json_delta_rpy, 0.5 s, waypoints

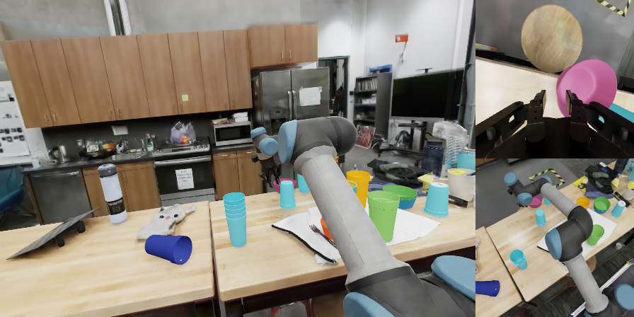R 847 -3 61, 5 -26 -96, 17 -95 26, 32. Camera -211 438 495, 94 -23 -24, -26 -96 -10

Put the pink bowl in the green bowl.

{"arm": {"position": {"x": -0.5, "y": -4.7, "z": -6.5}, "rotation": {"roll": -0.3, "pitch": 0.4, "yaw": 0.0}, "grip": 0.01}}
